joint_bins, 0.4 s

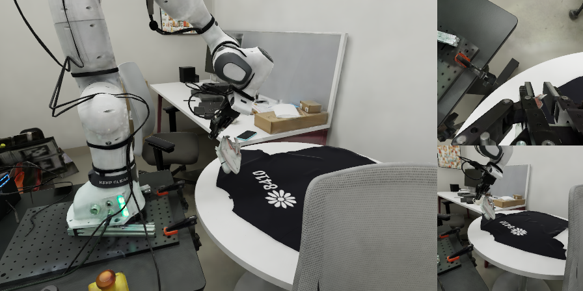R joints 2 -6 4 -145 25 115 46, 340 123 211, -39 35 -85, 80 59 -12, 19. Camera 79 -732 576, 28 86 -41, 95 -31 0

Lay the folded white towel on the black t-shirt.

122 167 118 183 112 128 127 0
